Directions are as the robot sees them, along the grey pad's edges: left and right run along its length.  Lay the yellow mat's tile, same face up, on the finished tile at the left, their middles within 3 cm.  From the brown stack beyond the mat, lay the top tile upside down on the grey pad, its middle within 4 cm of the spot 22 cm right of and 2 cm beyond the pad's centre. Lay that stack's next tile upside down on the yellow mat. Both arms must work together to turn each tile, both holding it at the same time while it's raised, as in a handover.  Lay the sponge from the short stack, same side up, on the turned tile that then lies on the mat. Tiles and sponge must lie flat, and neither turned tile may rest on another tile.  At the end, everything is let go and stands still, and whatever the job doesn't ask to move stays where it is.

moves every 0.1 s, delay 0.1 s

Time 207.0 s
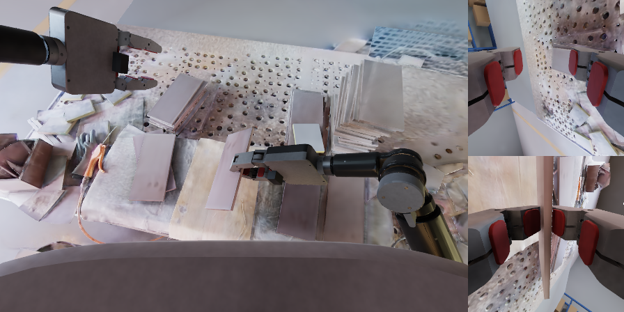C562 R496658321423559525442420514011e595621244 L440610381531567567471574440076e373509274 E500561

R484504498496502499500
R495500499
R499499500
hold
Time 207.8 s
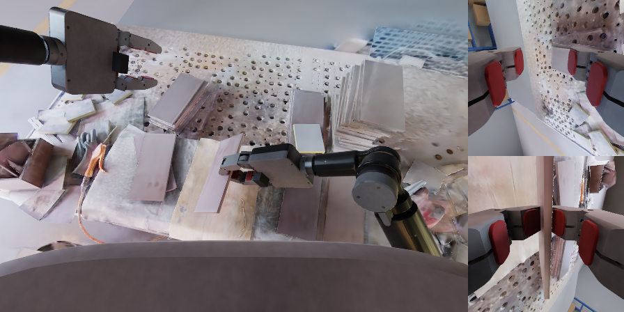C562 R491660320425562523441422520011e588620245 L440610381532567567471574440074e373509274 E500561

hold
hold
hold
hold
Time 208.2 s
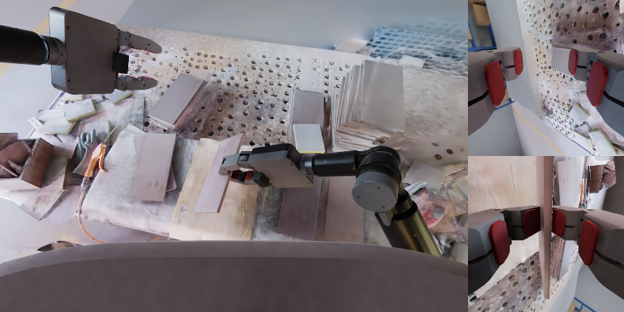C562 R491660320425562523441422520011e588620245 L440610381532567567471574440076e373509274 E500561

hold
hold
hold
hold
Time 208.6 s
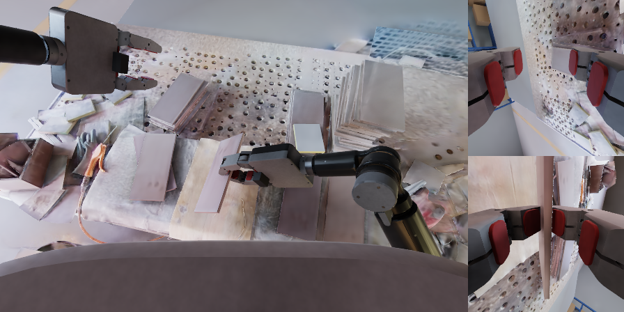C562 R491660320425562523441422520011e588620245 L440610381532567567471574440075e373509274 E500561

hold
hold
hold
hold
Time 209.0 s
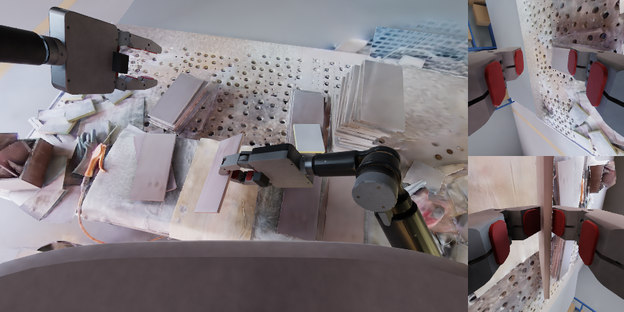C562 R491660320425562523441422520011e588620245 L440610381532567567471574440075e373509274 E500561

R498512501
R496524501
R496528500
R496531499
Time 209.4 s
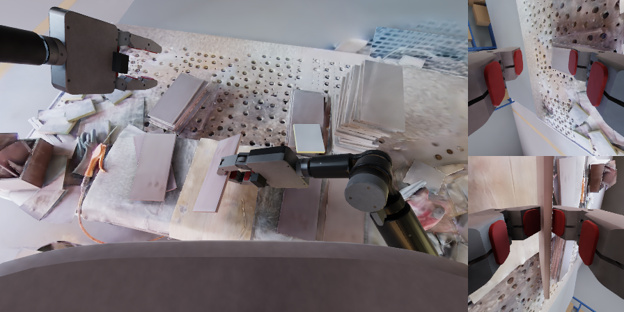C562 R489665321425561524442421519011e588620244 L440610381532567567471574440076e373509274 E500561

R499525499
R501518498
R500514499
R500512500
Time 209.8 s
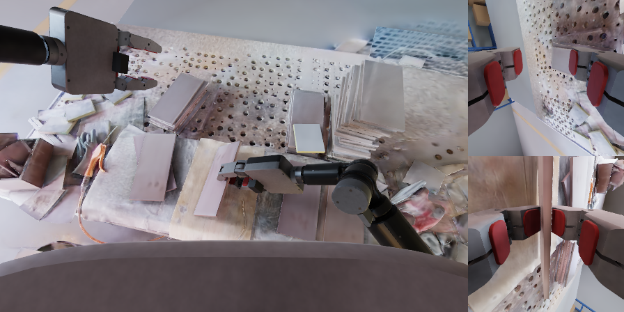C562 R488674321425561524442421519011e590620242 L440610381532567567471574440075e373509274 E500561

R502512499501500500527
R504512498501500500527
R508513496500500500507
R511512496500500500508
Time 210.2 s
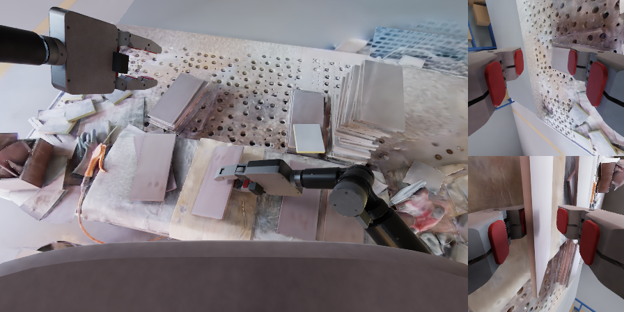C562 R489678321424561525442421518038e591621240 L440610381532567567471574440074e373509274 E500561

R516509495
R518505495499500500506
R521504494500500500507
R525503493e512501488
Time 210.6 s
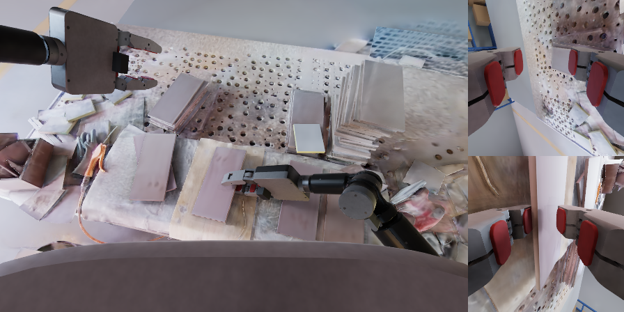C562 R496682318425561524442421519038e596621238 L440610381532567567471574440076e373509274 E500561

R520503493500500500513e508501490
R514502495499500500517
R508484497
R503467499
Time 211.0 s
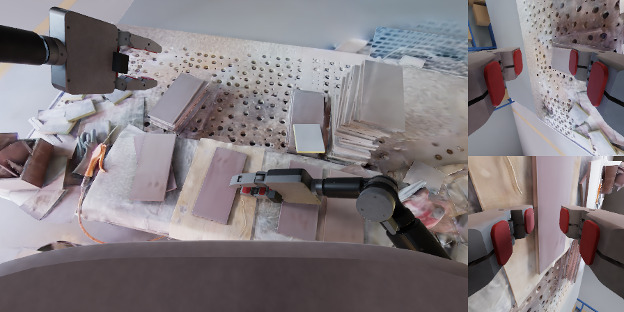C562 R504681316425562523442421520044e600622235 L440610381532567567471574440074e373509274 E500561

R501465500501500500506
R500467500
R500482500e492500503
R499495501500500500505e493500501
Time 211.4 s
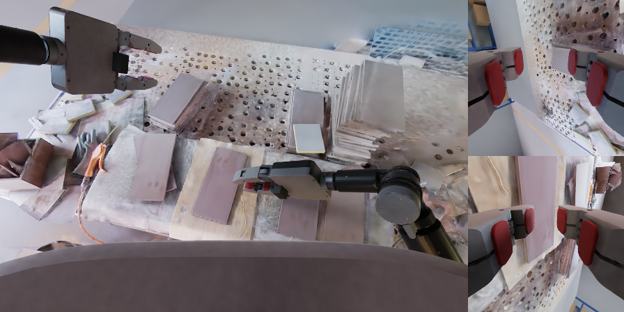C562 R504668315424561524442421519043e599622235 L440610381532567567471574440074e373509274 E500561

R499499500500500500505
hold
hold
R500501500500500500509
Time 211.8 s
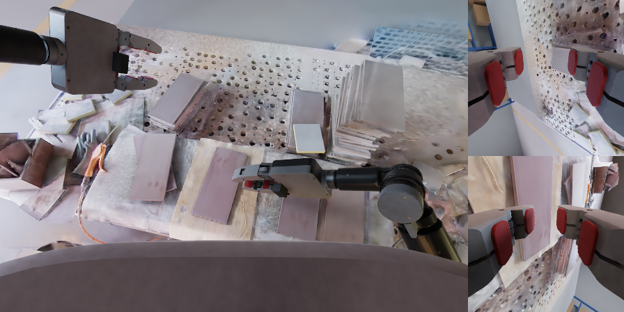C562 R504667316424561524442421518044e598622236 L440610381532567567471574440075e373509274 E500561

hold
hold
R500500500500500500505
R500500500500500500505
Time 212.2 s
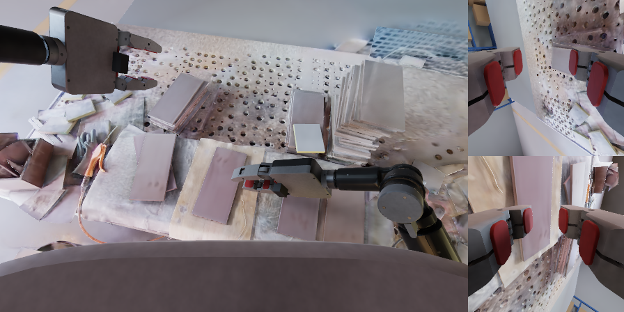C562 R504667316424561524442421518047e598622236 L440610381532567567471574440075e373509274 E500561

hold
hold
R500500500500500500507
hold
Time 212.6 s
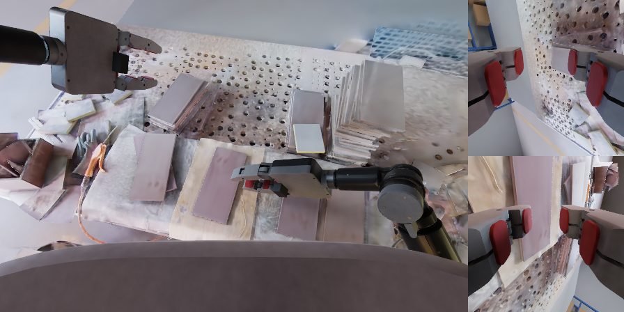C562 R504667316424561524442421518048e598622236 L440610381532567567471574440074e373509274 E500561

hold
R500500500500500500506
R500500500500500500505
hold
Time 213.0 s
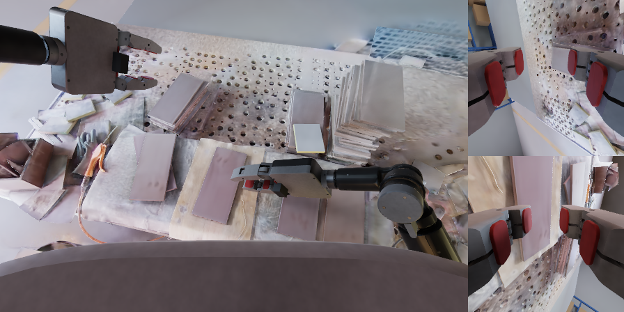C562 R504667316424561524442421518046e598622236 L440610381532567567471574440075e373509274 E500561

hold
R500500500500500500509
hold
hold
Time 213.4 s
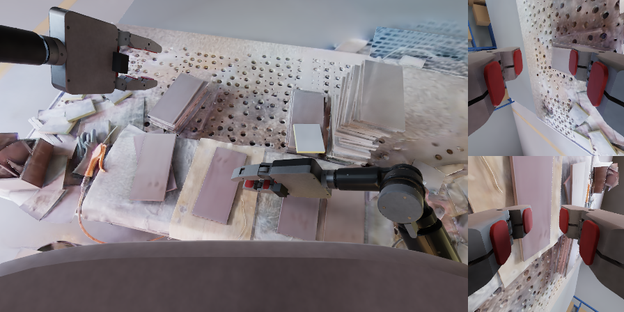C562 R504667316424561524442421518044e598622236 L440610381532567567471574440075e373509274 E500561

hold
R500500500500500500506
hold
hold
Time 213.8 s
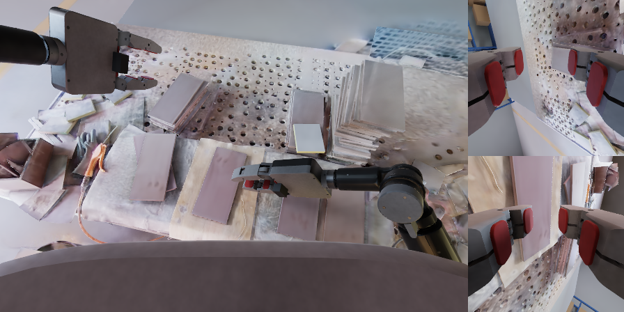C562 R504667316424561524442421518043e598622236 L440610381532567567471574440074e373509274 E500561

R500501500500500500506
R500500500500500500505
hold
hold
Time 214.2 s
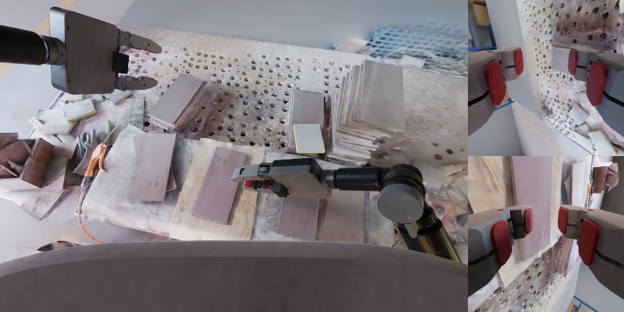C562 R504667316424561524442421518042e598622236 L440610381532567567471574440075e373509274 E500561

R500501500500500500509
hold
hold
R500500500500500500505
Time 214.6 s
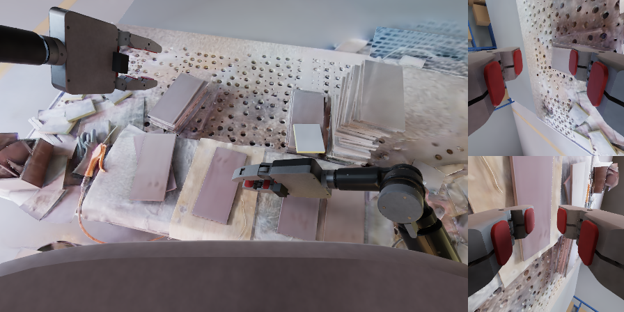C562 R504667316424561524442421518044e598622236 L440610381532567567471574440074e373509274 E500561

R500500500500500500506
hold
hold
R500500500500500500508
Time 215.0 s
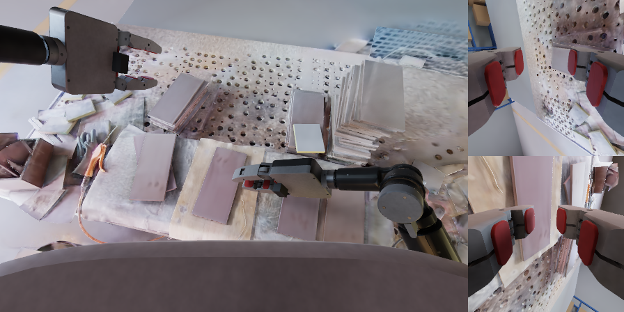C562 R504667316424561524442421518044e598622236 L440610381532567567471574440074e373509274 E500561

hold
hold
R500500500500500500506
R500500501500500500505
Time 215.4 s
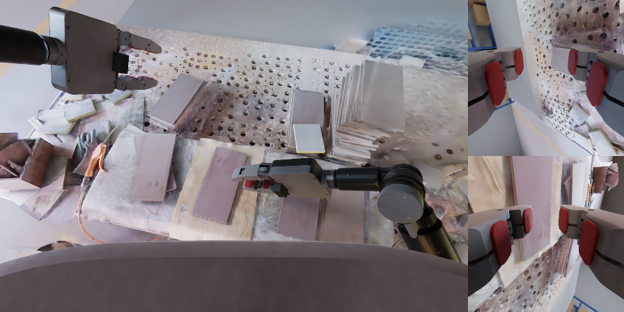C562 R504667316424561524442421518048e598622236 L440610381532567567471574440075e373509274 E500561

hold
hold
R500501500500500500506
hold
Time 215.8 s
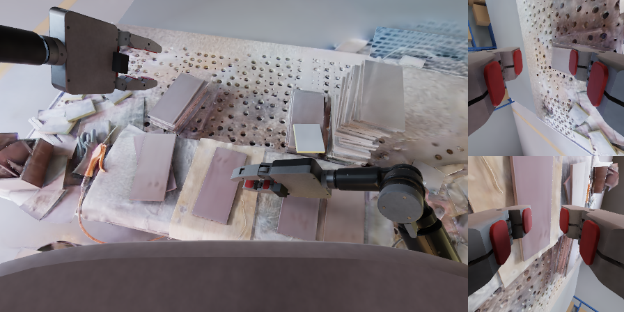C562 R504667316424561524442421518046e598622236 L440610381532567567471574440074e373509274 E500561

hold
R500500500500500500507
hold
hold
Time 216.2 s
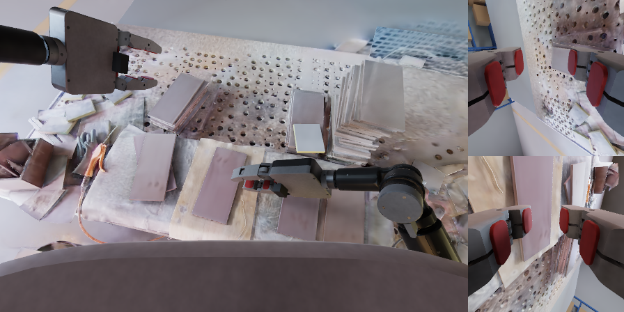C562 R504667316424561524442421518046e598622236 L440610381532567567471574440074e373509274 E500561

hold
R500500500500500500508
hold
hold
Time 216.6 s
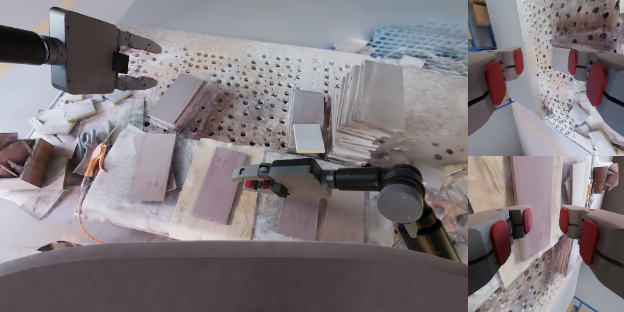C562 R504667316424561524442421518040e598622236 L440610381532567567471574440077e373509274 E500561

R500500500500500500505
hold
L500500500500500500505
hold
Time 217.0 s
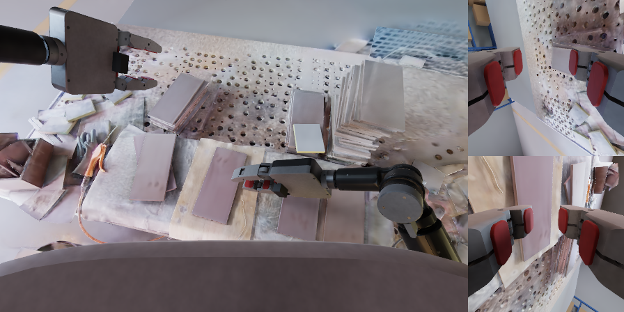C562 R504667316424561524442421518042e598622236 L440610381532567567471574440076e373509274 E500561

R500500500500500500507
R500500500500500500505
hold
hold
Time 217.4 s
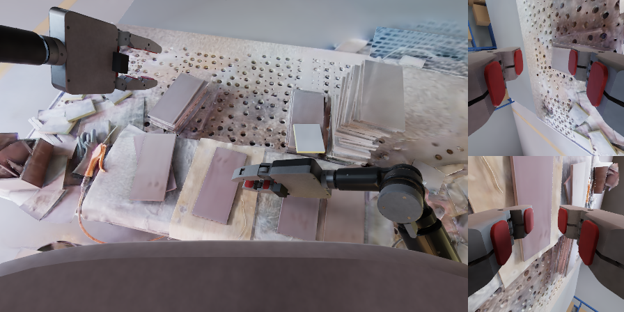C562 R504667316424561524442421518042e598622236 L440610381532567567471574440074e373509274 E500561

R500500500500500500509
hold
hold
R500501500500500500505
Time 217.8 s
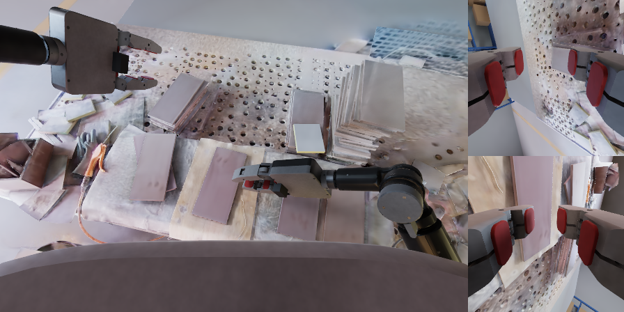C562 R504667316424561524442421518045e598622236 L440610381532567567471574440077e373509274 E500561

R500500500500500500505
hold
hold
R500501500500500500509
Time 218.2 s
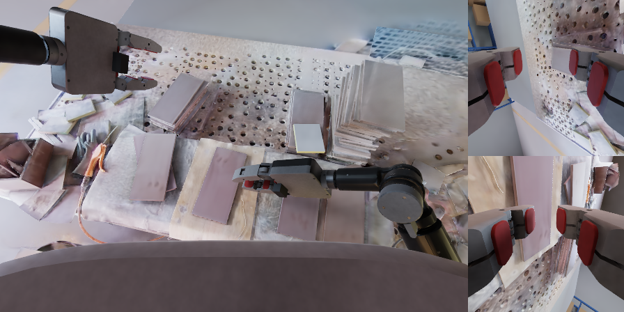C562 R504667316424561524442421518048e598622236 L440610381532567567471574440075e373509274 E500561

hold
hold
R500500500500500500505
R500500500500500500506
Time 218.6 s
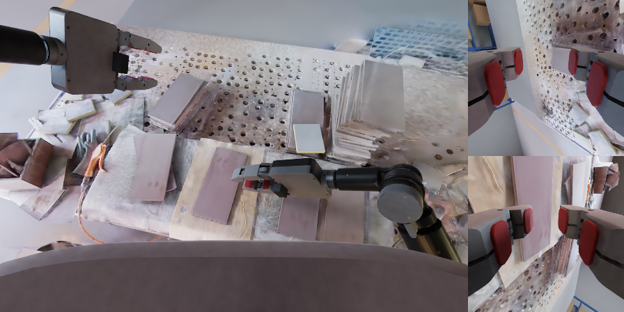C562 R504667316424561524442421518049e598622236 L440610381532567567471574440074e373509274 E500561

hold
hold
R500500500500500500507
hold
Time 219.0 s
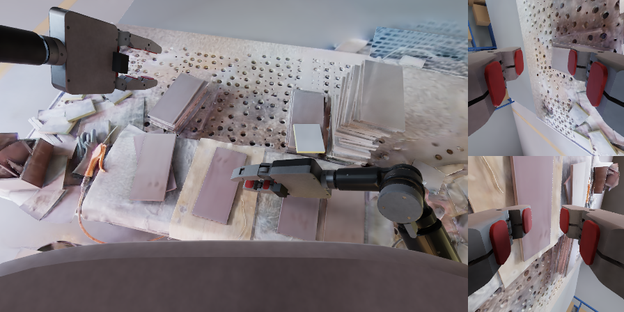C562 R504667316424561524442421518048e598622236 L440610381532567567471574440077e373509274 E500561

hold
R500500500500500500506
hold
hold
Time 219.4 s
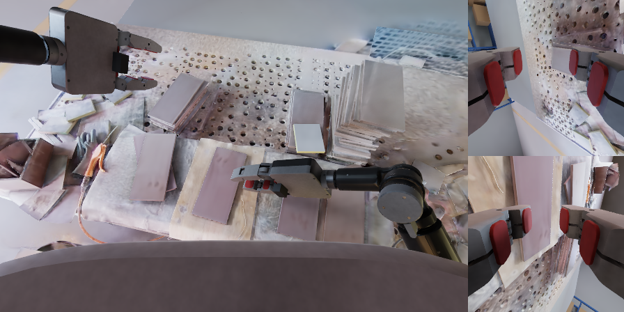C562 R504667316424561524442421518046e598622236 L440610381532567567471574440076e373509274 E500561

hold
R500500500500500500507
hold
hold
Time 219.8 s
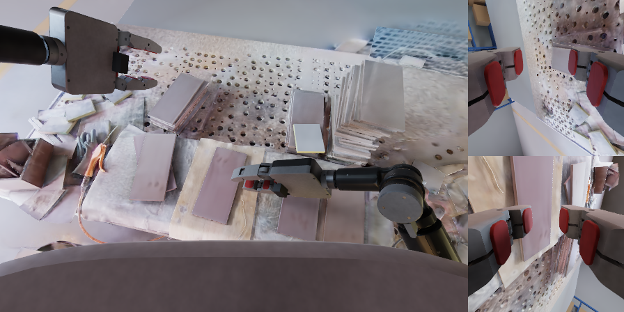C562 R504667316424561524442421518044e598622236 L440610381532567567471574440074e373509274 E500561

R500501500500500500505
R500501499500500500506
hold
hold
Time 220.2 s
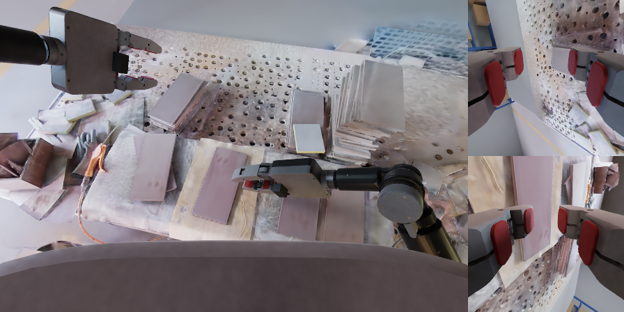C562 R504667316424561524442421518041e598622236 L440610381532567567471574440077e373509274 E500561

R500500500500500500507
hold
hold
hold
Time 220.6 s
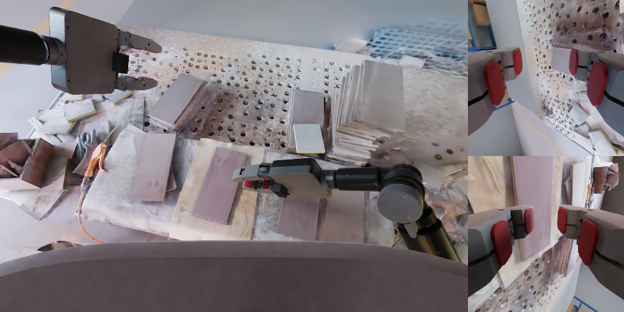C562 R504667316424561524442421518041e598622236 L440610381532567567471574440076e373509274 E500561

R500500500500500500508
hold
hold
R500500500500500500507
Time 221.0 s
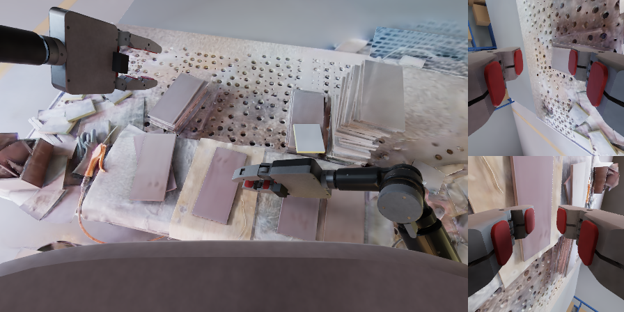C562 R504667316424561524442421518047e598622236 L440610381532567567471574440074e373509274 E500561

hold
hold
hold
R500500500500500500508
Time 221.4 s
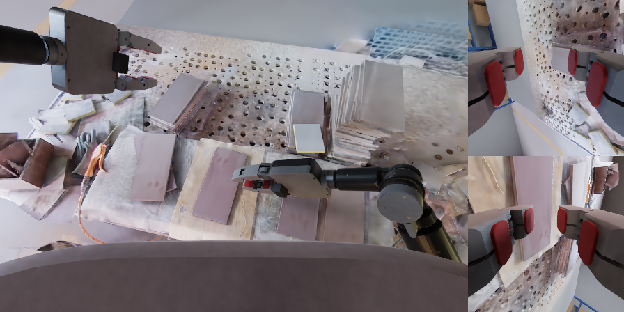C562 R504667316424561524442421518045e598622236 L440610381532567567471574440075e373509274 E500561

hold
hold
R500501500500500500507
hold
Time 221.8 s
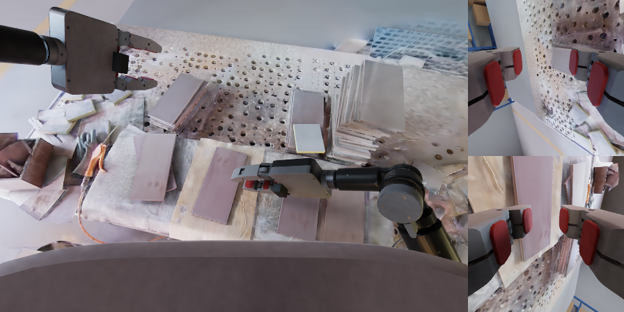C562 R504667316424561524442421518048e598622236 L440610381532567567471574440076e373509274 E500561

hold
hold
R500500500500500500506
hold
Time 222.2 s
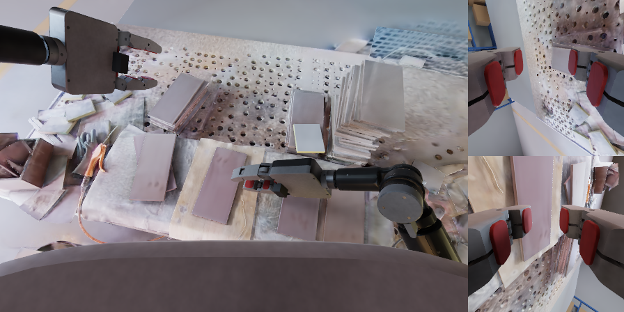C562 R504667316424561524442421518047e598622236 L440610381532567567471574440074e373509274 E500561

hold
R500500500500500500508
hold
hold
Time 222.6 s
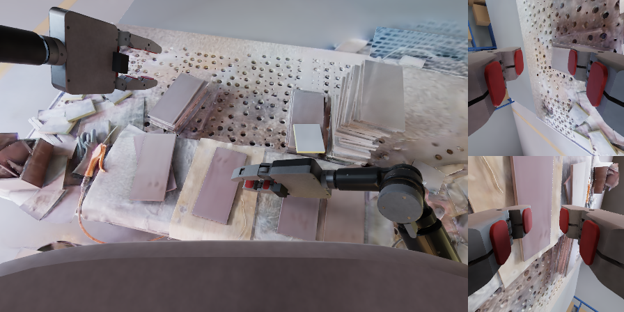C562 R504667316424561524442421518041e598622236 L440610381532567567471574440077e373509274 E500561

hold
R500501500500500500507
hold
hold
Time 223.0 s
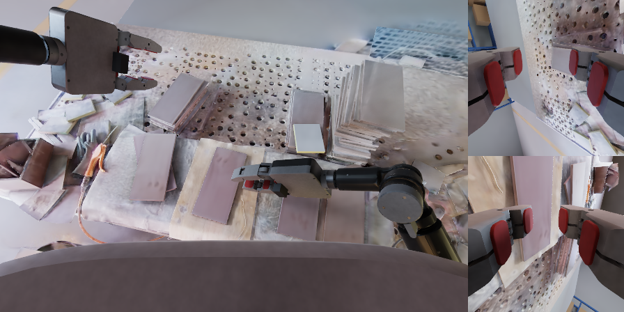C562 R504667316424561524442421518043e598622236 L440610381532567567471574440076e373509274 E500561

R500500500500500500507
hold
hold
hold
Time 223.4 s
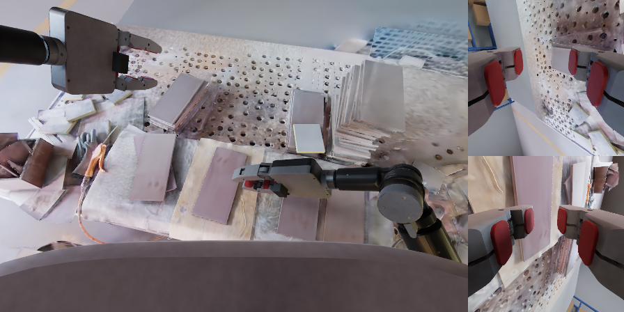C562 R504667316424561524442421518041e598622236 L440610381532567567471574440074e373509274 E500561

R500500500500500500507
hold
hold
R500500500500500500507
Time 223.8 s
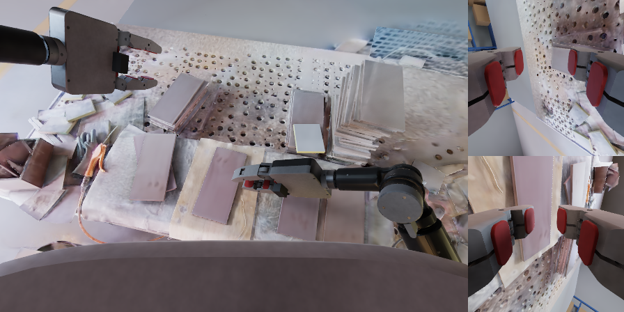C562 R504667316424561524442421518048e598622236 L440610381532567567471574440077e373509274 E500561

hold
hold
hold
R500500500500500500508
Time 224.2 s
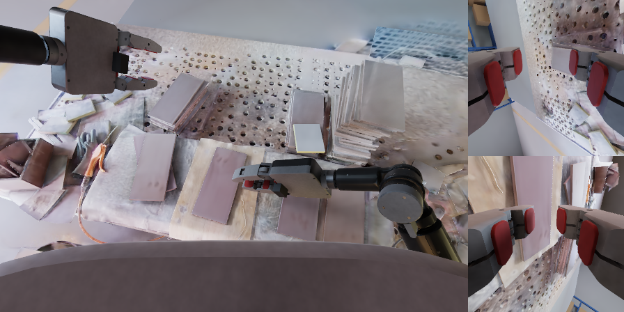C562 R504667316424561524442421518044e598622236 L440610381532567567471574440076e373509274 E500561

hold
hold
R500500500500500500505
R500500500500500500505
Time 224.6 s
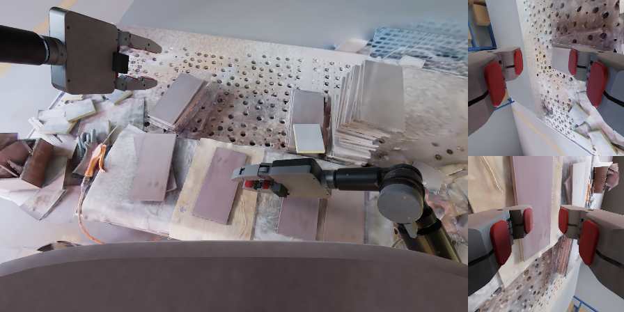C562 R504667316424561524442421518049e598622236 L440610381532567567471574440073e373509274 E500561

hold
hold
R500500500500500500510
hold
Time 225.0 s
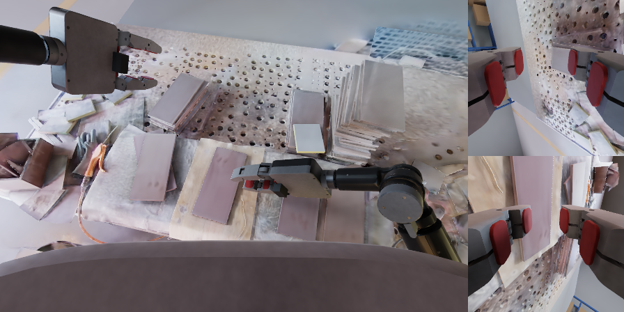C562 R504667316424561524442421518048e598622236 L440610381532567567471574440076e373509274 E500561

hold
hold
R500500500500500500506
hold
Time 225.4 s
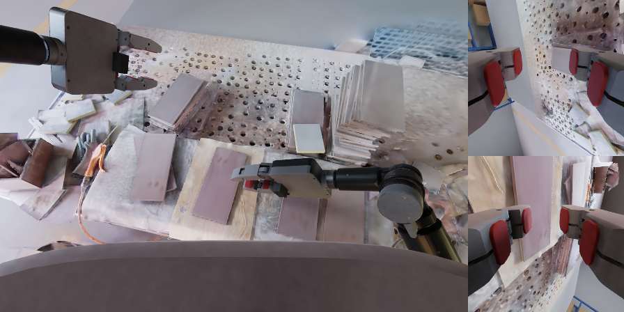C562 R504667316424561524442421518044e598622236 L440610381532567567471574440074e373509274 E500561

hold
R523497515502499490540
R546494529505499480540
R560490541509498474539
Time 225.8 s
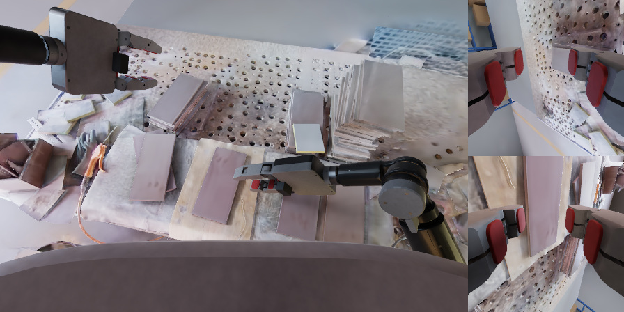C562 R511668319431569524433427517076e598620242 L440610381532567567471574440074e373509274 E500561

R570488548510497469525
R573485551510498468508e490475556
R576485552510497467500e487473548
R567487546509498471500
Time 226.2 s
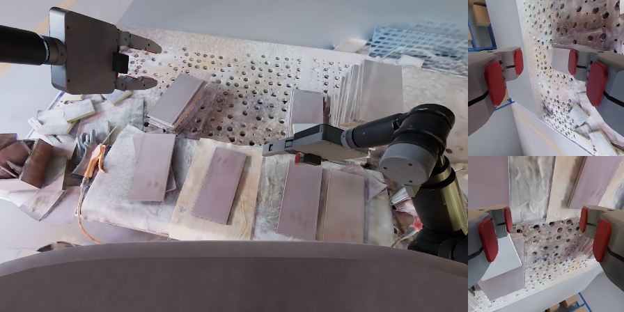C562 R546662342472590535405469504106e598611267 L440610381531567567471574440077e373509274 E500561

R559489541509498474500
R543493529506498481500
R528495519503499488500
R515497510502500494500e495498502
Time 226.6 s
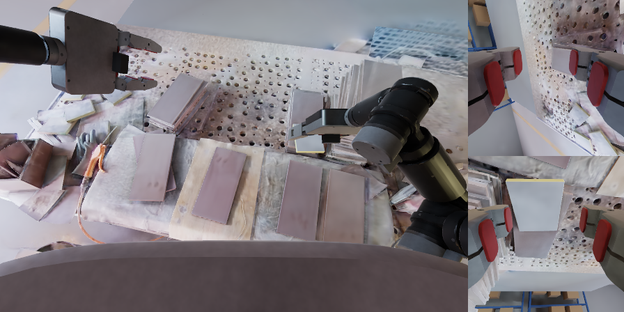C562 R565659355498590543400498501106e598604277 L440610381531567567471574440074e373509274 E500561

R503499502e494502498
R499501499
hold
hold
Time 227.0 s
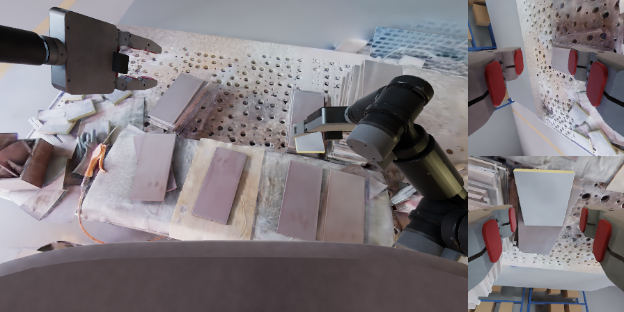C562 R566658356499590544400499500106e598604277 L440610381531567567471574440075e373509274 E500561

hold
hold
hold
hold
